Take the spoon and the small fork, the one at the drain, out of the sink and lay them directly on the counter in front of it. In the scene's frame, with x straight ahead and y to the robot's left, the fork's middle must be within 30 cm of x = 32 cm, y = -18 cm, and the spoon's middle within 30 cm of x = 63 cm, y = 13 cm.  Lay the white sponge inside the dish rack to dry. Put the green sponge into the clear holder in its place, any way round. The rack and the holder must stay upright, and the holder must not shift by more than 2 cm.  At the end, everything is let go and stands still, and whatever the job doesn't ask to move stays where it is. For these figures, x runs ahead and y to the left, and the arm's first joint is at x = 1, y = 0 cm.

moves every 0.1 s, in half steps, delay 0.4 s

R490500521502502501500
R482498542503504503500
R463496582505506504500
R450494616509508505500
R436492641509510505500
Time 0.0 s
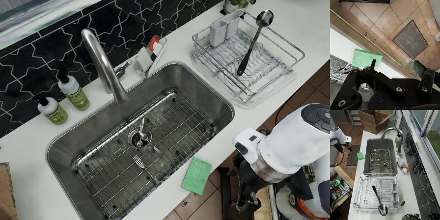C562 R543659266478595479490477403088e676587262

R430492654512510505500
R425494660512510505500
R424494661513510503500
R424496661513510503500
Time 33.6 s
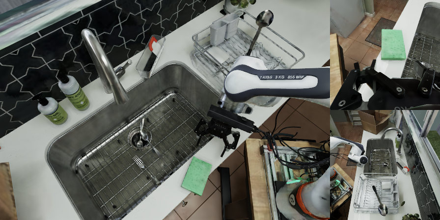C562 R534684301468568434410499544088e625571273

hold
hold
hold
hold
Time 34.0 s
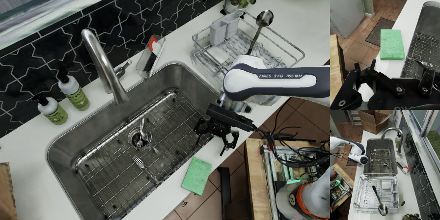C562 R534683302468568434410500544088e625571273

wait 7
R504500498
R504502498
R504502498
hold
hold
hold
hold
R491516486502498501500
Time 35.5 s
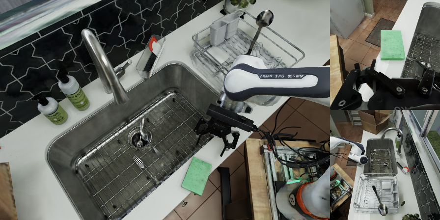C562 R534683302467568434410500544088e625571273

R481532470502496501500
R473542461
R466548460502496501500
R470542471
R473542479
R475538486
R479534490
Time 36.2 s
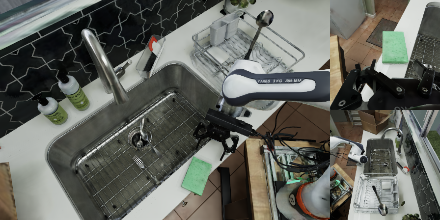C562 R533686296469568433410501543088e624571273

R479532490
R481530491
R481530491503498505500
R481530491503498505500
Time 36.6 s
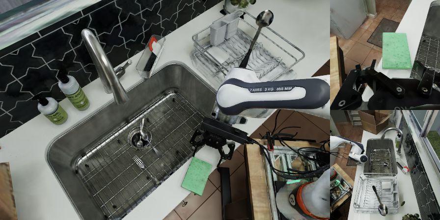C562 R531689293470568433409502542088e622571273

R481528494
R483524498
R486520501
R488516505
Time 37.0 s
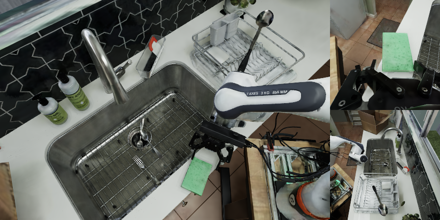C562 R530691291470568433409502542088e621571273

R489514506
R492512506503500503460
R492510506503500503460
R490508505502500501460
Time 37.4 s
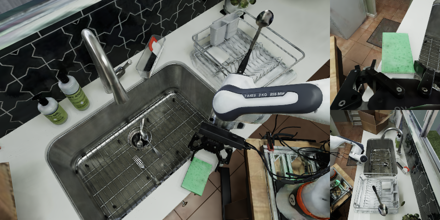C562 R530692290470568433409501542088e620571274

R492508503502500501460
R492508503502500501460
R492508503502500501460
R493508505502500501460
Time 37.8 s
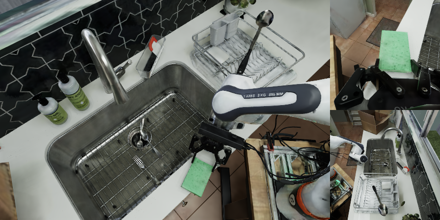C562 R529693290470568433409501542069e619571274

R498506506
R498506506
R499504507
R499502507
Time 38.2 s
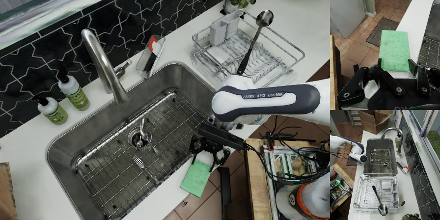C562 R529693290469568434409500542065e619571274

R500502506
R500502506
R502502504
R502502504
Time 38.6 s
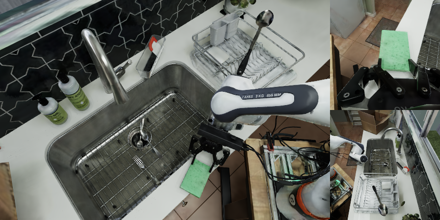C562 R528694290469568434409500542065e618571274

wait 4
R505480507506494502490
R505460515510490504490
R510422528519480509490
R514386536526474509490
R512364545531470513490
R508354549532468515490
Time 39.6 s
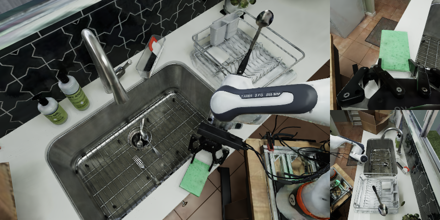C562 R528693292469569435409498541065e619571273

R501370557532466515490
R495390564532466512490
R487412573532464512490
R482428579533462510490
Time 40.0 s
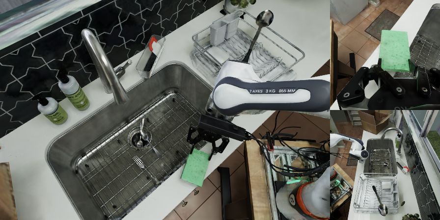C562 R526680301473577443405486526065e624571272

R478438587535460509490
R475442590535460509490
R474444594535462509490
R471442597535462509490
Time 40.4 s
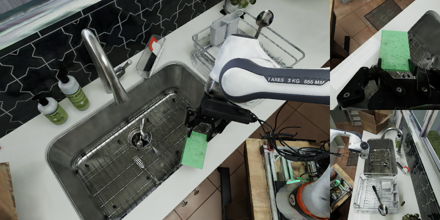C562 R523668311473584453404475510065e628571271

R472442600536462507490
R470440601537462509490
R469440603537464509490
R468440604538464512490
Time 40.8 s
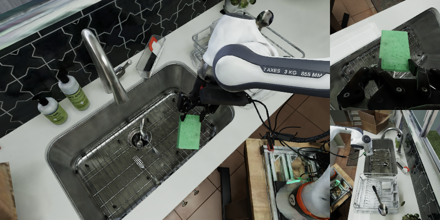C562 R517660325474590465406468487065e623571272

R468440607538464512490
R467440609539464510490
R465440610541464511490
R461442612541466511490
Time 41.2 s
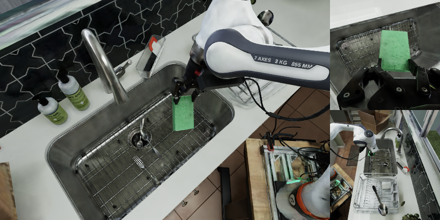C562 R511653339473594477413466464065e617572274

R456446615541466511490
R452448620541466511490
R444452626539464513490
R434456631538464514490
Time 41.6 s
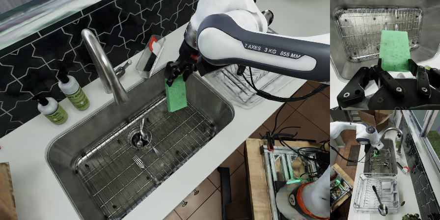C562 R504644356468594492426469441065e610573277

R426464637536466513490
R421468640535468512490
R414474642535468512490
R409476641535470512490
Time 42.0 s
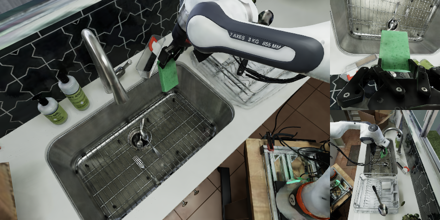C562 R497640371462593503438477425065e603576281

R411486627531472511490
R416494612528476511490
R427508585522480508490
R438518563518486507490
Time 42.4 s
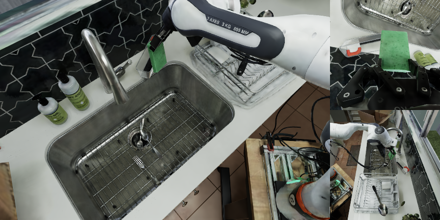C562 R485638394454588513454489412065e590585291

R452522537512490505490
R460522518509494505490
R472514505505496504490
R479506497505496504490
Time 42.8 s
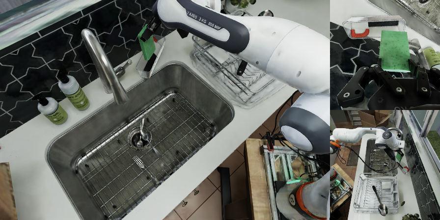C562 R477643407450585517463496407065e582594300

R487490494
R491478495
R495470493
R497466492
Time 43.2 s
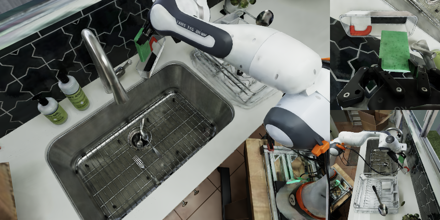C562 R472652411449584518465499406065e578601304

R495466490
R495466490
R496470489
R499476489
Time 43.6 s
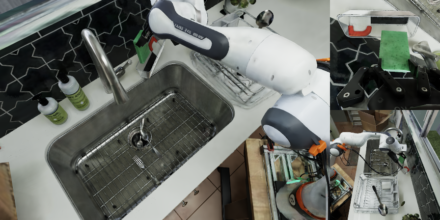C562 R471654412449584519465500406065e577602304

R502486491
R504494493
R504502493
R505508494
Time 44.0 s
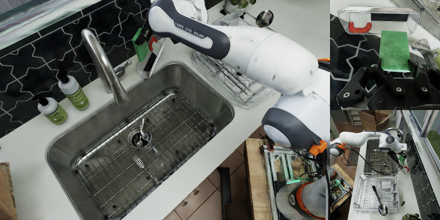C562 R470651412447583519466500406065e577601304

R505508494
R505506494
R502502494
R502500494
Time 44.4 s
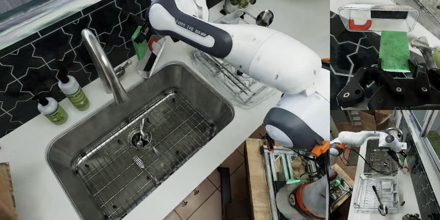C562 R470649411447582520466501406065e578601304

R501498496
hold
hold
hold
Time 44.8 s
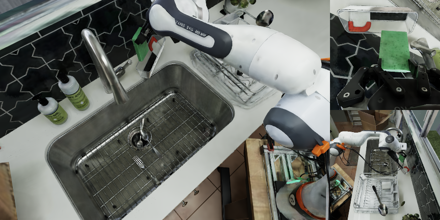C562 R470650411447583519466500406065e578601303

hold
hold
hold
hold
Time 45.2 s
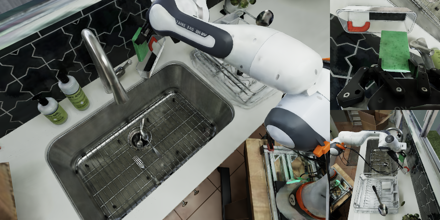C562 R471650410447583519466500406065e578600303

hold
R503530503
R505558504
R505554504
R500558506
R495554506
R492554506502504504490
R492542506502504504490
R491536508503504505490
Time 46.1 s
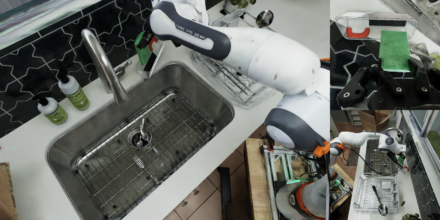C562 R472656410449584518467500406065e578600303

R488530511503502505490
R488528511503502505490
R488524511503502505490
R488522514503502505490
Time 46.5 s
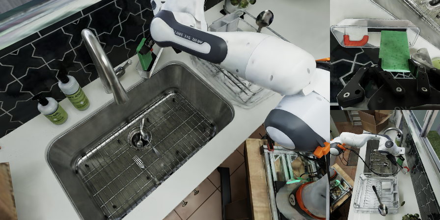C562 R473663409449584517466499406065e578600303

R488522514505502504490
R487522515505502504490
R487526515505502504490
R487524515
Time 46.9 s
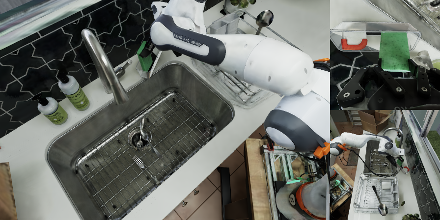C562 R473667409449584517466499406065e577600302

R488522514
R490520515
R490520515503502503524
R491520513503502503524
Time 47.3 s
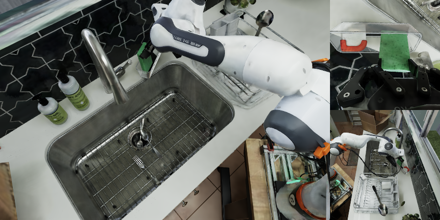C562 R473668409449584518466499406065e577601302

R491520513503502503524
R491516513502502504516
R491506511500502503507
R495496509
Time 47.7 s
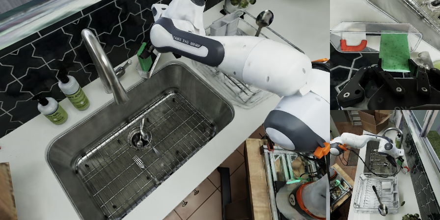C562 R473669409448584518466499406068e577601303

R496488507
R496486505
R496492502
R497498497
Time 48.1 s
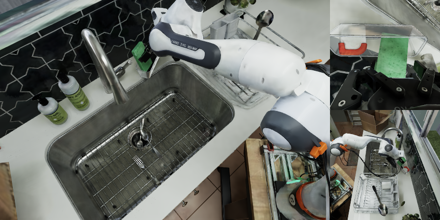C562 R472673410448583519465500406088e576602303

R498502496
R500504497
R501504498
R503502497
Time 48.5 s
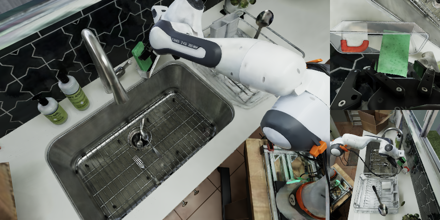C562 R472671411447583520465500406088e576602304

hold
hold
hold
hold
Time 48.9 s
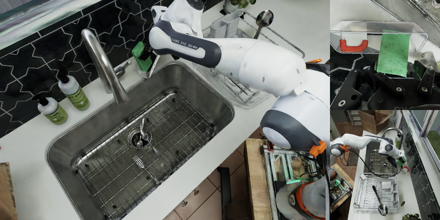C562 R472671411447583519466500406088e576603304

R511480496
R521460491
R538432483
R555408473
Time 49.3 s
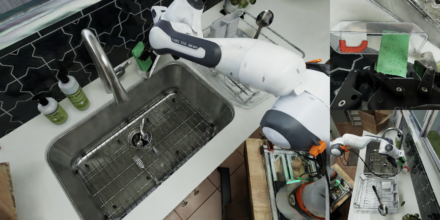C562 R472671411447583519466500406088e576602304

R576426439495506493500
R595456405492512485500
R604500371489516480500
R605532348486518477500
R602556342486520477495
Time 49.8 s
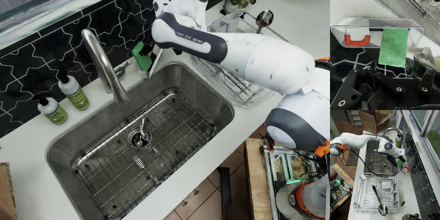C562 R474662411446582519465499406088e579599302

R600570345487522478495
R588586356487524478488
R577598363489524480491
R563610375489522480480
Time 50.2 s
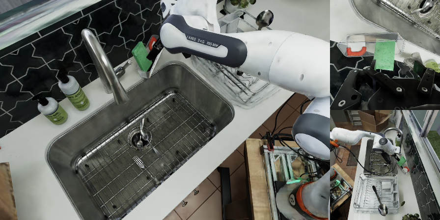C562 R484660397455588518459497409088e586588293

R551616386490522481486
R545620393490522481477
R540620399492522482485
R532618406493520483479
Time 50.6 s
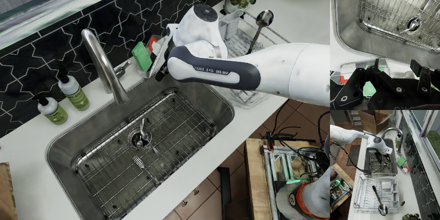C562 R494673378468594514448495415075e592581284

R525618410493520483486
R512618415496518483484
R504616419496518483491
R492612424496516486490
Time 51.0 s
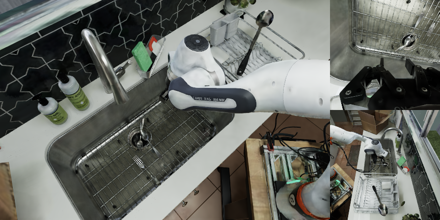C562 R499691362480597509438494421053e591581281

R484608427498514487500
R477604432498512490500
R470600434498512493500
R462594438498510493500
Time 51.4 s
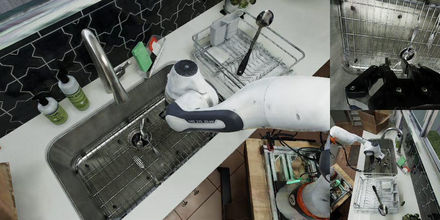C562 R501710347491599503430496429034e584585279

R455592439500510494500
R449582443501508496500
R445574444500508497500
R444558452
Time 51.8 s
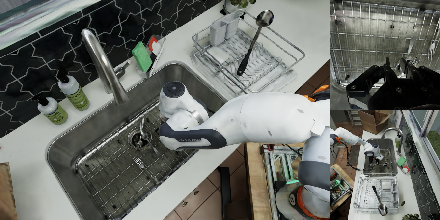C562 R498723338497600501426498432031e576590278

R446546458
R454532468
R463522473
R475514483
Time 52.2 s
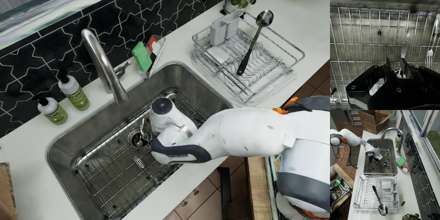C562 R492735328500600498424499435031e568597276

R484508491
R491504495
R494502498
R497500497
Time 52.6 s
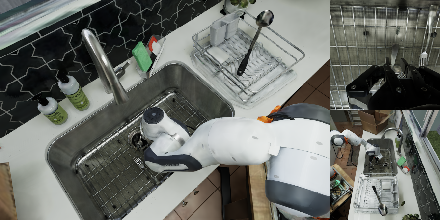C562 R486741322501600498423499436031e564601275

R497500497
hold
hold
hold
